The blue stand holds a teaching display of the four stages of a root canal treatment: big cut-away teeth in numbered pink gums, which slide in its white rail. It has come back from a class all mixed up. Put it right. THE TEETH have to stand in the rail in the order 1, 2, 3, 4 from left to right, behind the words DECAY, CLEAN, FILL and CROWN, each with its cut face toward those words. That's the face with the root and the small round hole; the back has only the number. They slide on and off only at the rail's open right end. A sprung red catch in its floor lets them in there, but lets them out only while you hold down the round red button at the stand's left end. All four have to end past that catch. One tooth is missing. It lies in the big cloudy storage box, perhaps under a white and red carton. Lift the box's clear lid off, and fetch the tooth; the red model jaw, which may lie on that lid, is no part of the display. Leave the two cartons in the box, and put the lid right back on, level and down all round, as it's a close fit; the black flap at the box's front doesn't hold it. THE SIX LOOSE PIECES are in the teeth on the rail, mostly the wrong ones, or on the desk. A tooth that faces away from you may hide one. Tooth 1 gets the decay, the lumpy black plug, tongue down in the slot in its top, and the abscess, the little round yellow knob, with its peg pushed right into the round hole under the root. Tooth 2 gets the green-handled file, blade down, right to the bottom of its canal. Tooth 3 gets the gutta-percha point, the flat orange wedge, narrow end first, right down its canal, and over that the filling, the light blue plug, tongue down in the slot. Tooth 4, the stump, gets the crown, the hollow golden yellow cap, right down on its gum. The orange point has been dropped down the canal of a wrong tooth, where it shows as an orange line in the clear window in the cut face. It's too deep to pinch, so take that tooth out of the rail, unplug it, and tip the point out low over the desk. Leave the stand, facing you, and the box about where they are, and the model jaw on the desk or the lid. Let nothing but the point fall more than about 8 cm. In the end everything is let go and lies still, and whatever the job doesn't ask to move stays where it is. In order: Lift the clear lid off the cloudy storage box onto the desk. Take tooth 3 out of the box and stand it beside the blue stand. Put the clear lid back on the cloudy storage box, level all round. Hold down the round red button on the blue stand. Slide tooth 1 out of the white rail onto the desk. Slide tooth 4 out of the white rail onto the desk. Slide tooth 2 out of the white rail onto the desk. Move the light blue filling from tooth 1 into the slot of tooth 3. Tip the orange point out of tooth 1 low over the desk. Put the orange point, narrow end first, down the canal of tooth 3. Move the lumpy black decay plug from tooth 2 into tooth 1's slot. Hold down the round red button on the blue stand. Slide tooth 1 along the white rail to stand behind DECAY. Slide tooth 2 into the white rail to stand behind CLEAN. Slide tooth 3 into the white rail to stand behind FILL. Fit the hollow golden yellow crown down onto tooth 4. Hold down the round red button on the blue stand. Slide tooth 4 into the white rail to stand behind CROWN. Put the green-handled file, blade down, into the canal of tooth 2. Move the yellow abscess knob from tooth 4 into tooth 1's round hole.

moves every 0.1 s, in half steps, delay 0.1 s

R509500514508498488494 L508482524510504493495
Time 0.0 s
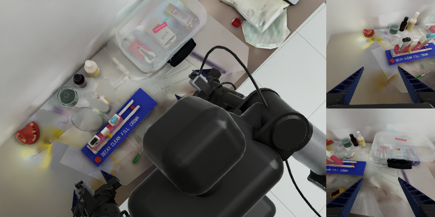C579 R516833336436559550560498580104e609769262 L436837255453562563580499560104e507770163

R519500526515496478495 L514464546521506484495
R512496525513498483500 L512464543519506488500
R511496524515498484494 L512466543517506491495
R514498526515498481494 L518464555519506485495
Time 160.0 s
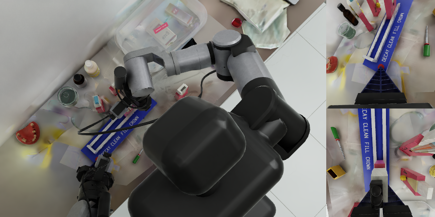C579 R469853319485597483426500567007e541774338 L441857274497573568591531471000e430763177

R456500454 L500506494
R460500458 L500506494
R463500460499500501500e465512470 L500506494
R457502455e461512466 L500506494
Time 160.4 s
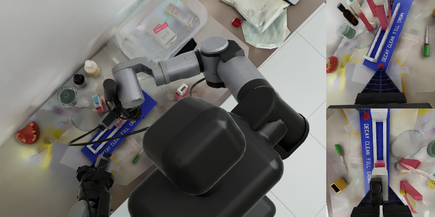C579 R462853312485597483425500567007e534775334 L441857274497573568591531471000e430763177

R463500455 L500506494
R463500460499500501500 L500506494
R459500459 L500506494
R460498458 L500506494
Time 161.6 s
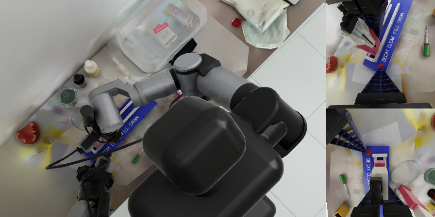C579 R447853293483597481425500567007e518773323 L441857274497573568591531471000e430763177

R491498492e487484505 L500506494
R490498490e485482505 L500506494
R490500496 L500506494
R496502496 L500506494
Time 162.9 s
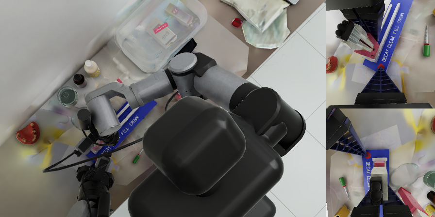C579 R445853292483597481425500567007e516771323 L441857274497573568591531471000e430763177

L500506494
L500506494
L500506494
R513478512 L500504494
R528456526 L500504497
R534456534 L500502497
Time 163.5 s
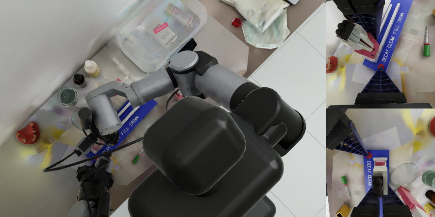C579 R447849294482596481425499566007e518770326 L441857274497573568591531471000e430763177

R537454531 L500502497
R541448527500502497500 L501504496
R536446526 L501504496
R542452528501502499509 L501502496
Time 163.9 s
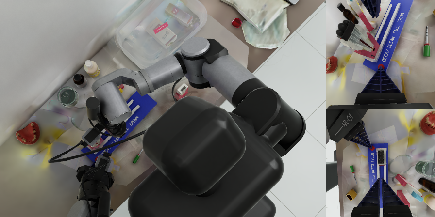C579 R454838298482596480426500567007e524767335 L441857274496574568591531472000e430763177

R548456534501502499509 L501502496
R551462533501502499505 L500504497
R555468535501502499506 L500504497
R561472537501500499506 L500502497
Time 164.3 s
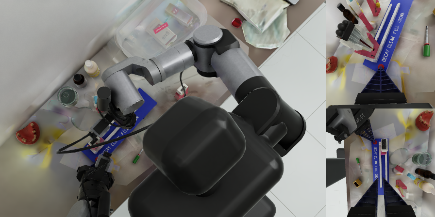C579 R463829304482596480426500567017e532764342 L441857274496574568591531471000e430763177

R559476539
R559482539501502499506
R565486541501502499505e564474534
R567488540e563472532
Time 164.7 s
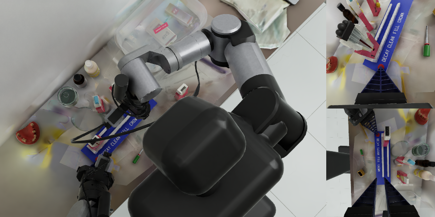C579 R474824311481596480426500567025e543761348 L441857274496574568591531471000e430763177

R564492540503502497506
R565496539500502497506
R565498539
R564502540501502499505
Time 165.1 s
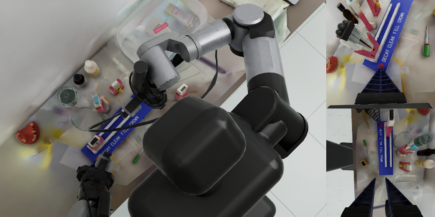C579 R486822318482596480426500568030e557756352 L441857274496574568591531471000e430763177

R567504540501502499505
R565506539
R565512539
R568518538
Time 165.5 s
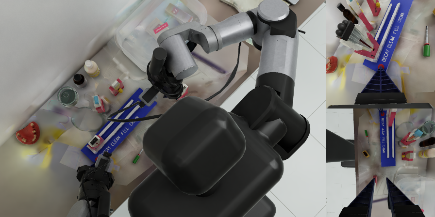C579 R498823326481596480427499568035e571752353 L441857274496574568591531471000e430763177

R566518537
R565524536
R562530536
R559532530
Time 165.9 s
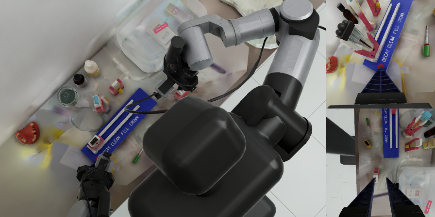C579 R509827332481596480426499568035e583747352 L441857274496574568591531471000e430763177

R542520522501504496500
R530522517
R528526517
R532528516
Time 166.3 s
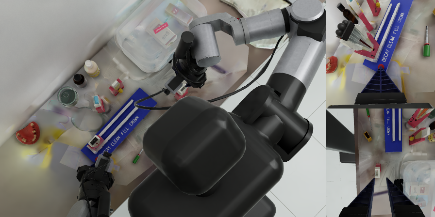C579 R515832335481596481427499568035e589744350 L441857274496574568591531471000e430763177

R527524515
R522520512
R520516511
R520514508
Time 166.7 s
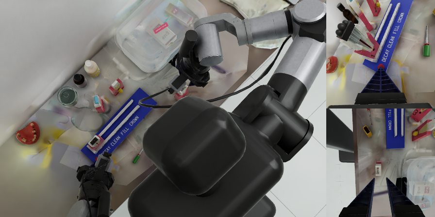C579 R517835337481596481427499569035e590744349 L441857274496574568591531471000e430763177

R519512509
R519512509
R519512509e510506493
R517510508e508506494
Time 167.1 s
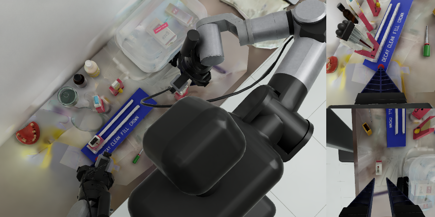C579 R519837338481596481427499569035e591745348 L441857274496574568591531471000e430763177

R514508505
R513506507
R512506505
R510504504
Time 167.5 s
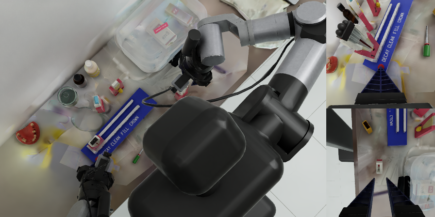C579 R519837338481596481427499569035e592745348 L441857274496574568591531471000e430763177

R510504504
R510504504
R510504504
R509502503
R507502501
R504500501
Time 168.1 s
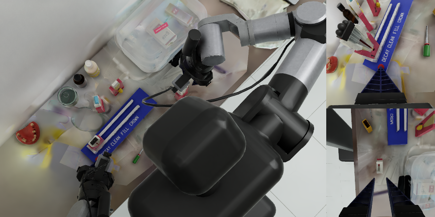C579 R520838338482596481427500569035e592746348 L441857274496574568591531471000e430763177

hold
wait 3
R497520497
R493540493
R491548486
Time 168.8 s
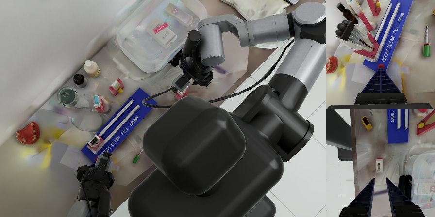C579 R520843338482597482427500569035e591749347 L441857274496574568591531471000e430763177

R491548486
R494528492
R495524493
R493528496
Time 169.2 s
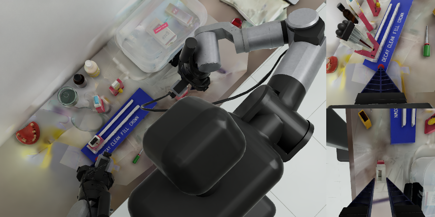C579 R519849337482597482427500569035e589754346 L441857274496574568591531471000e430763177

R494530492
R497516494
R496514496
R493516496
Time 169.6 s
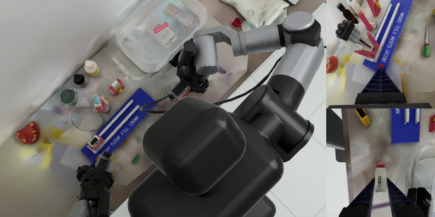C579 R518853336483597481428500569035e588757345 L441857274496574568591531471000e430763177

R494516495
R496512496
R497512497
R497510497
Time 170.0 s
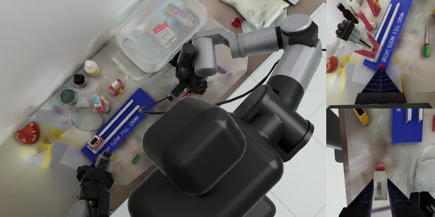C579 R517856335483597481428500569035e587759345 L441857274496574568591531471000e430763177

R496510496500502500494
R496510496499502501494
R498506496499500501467
R500504497500500500469
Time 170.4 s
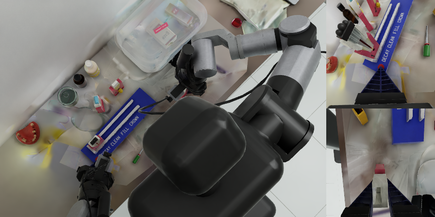C579 R517857335482597481428500569017e587760345 L441857274496574568591531471000e430763177

R499502499500500500483
R499502499500500500483
R499502499500500500482
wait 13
R496480499
R494458497
R457446499
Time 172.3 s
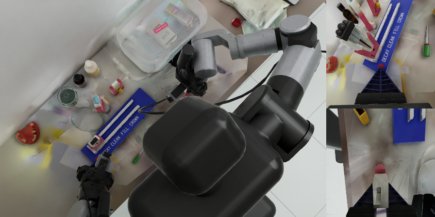C579 R517852334483597481429501570018e585759346 L441857274496574568591531471000e430763177

R429448497500496503490
R415462495500496506490
R421478497501498501490
R438488497
